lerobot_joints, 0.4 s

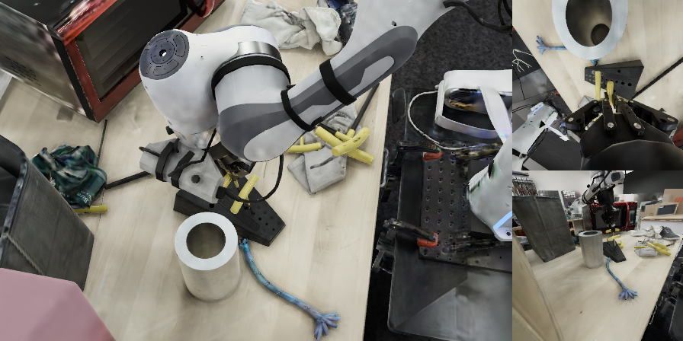R joints 5 14 13 -109 -7 110 130, 531 150 143, -18 -11 -98, 93 -35 -13, 13. Camera 393 650 1026, 9 -50 -86, -98 -18 -1
{"j1.pos": 5.0, "j2.pos": 14.3, "j3.pos": 13.2, "j4.pos": -109.0, "j5.pos": -7.3, "j6.pos": 109.8, "j7.pos": 130.1, "grip.pos": 15}

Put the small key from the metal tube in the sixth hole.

{"j1.pos": 4.7, "j2.pos": 13.4, "j3.pos": 13.6, "j4.pos": -110.4, "j5.pos": -7.9, "j6.pos": 110.8, "j7.pos": 131.0, "grip.pos": 0}
